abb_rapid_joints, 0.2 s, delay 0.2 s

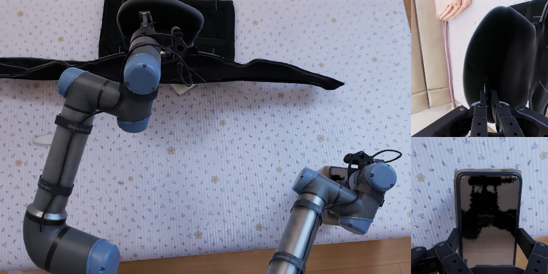R joints -124 -97 -106 -67 90 -23, 348 -702 172, 0 0 -100, -21 -98 0, 80. L joints -115 -133 -26 -63 109 73, 803 -126 520, 76 -1 -64, -64 1 -77, 9. Camera 221 -215 1497, 25 -4 -97, -8 -100 2
T_ROB_R: MoveAbsJ [-124.3,-97.2,-106.1,-66.8,90.3,-23.0], vmax, fine, tool0;
T_ROB_R: g_MoveTo 80.4;
T_ROB_L: MoveAbsJ [-115.4,-133.3,-25.7,-63.5,108.6,72.8], vmax, fine, tool0;
T_ROB_L: g_MoveTo 9.5;

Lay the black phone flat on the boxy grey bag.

T_ROB_R: MoveAbsJ [-124.4,-97.5,-106.7,-66.0,90.3,-23.1], vmax, fine, tool0;
T_ROB_R: g_MoveTo 69.6;
T_ROB_L: g_MoveTo 0.3;
